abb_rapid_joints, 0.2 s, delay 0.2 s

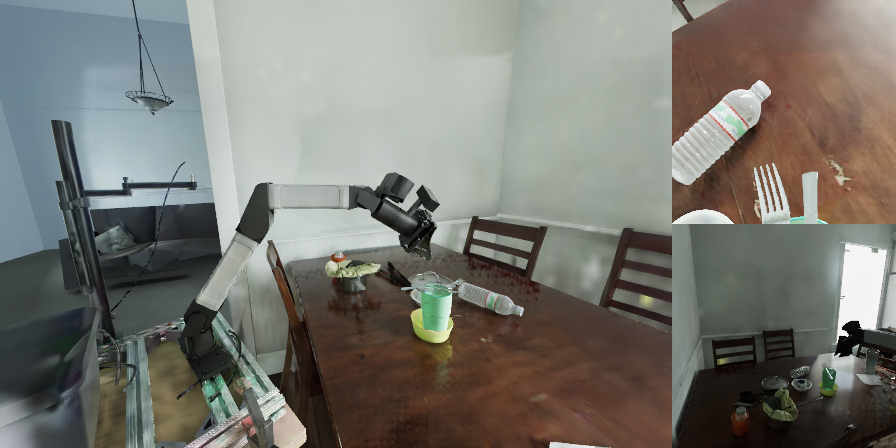R joints -38 126 122 -30 2 23, 481 -364 265, 64 -54 -55, -76 -57 -31, 27. Camera -122 -618 482, 70 69 -20, 70 -72 -4
MoveAbsJ [-38.3,125.6,122.1,-29.8,1.7,23.1], vmax, fine, tool0;
g_MoveTo 26.9;

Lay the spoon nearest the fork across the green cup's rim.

MoveAbsJ [-37.9,122.8,117.8,-30.9,1.9,23.4], vmax, fine, tool0;
g_MoveTo 26.7;
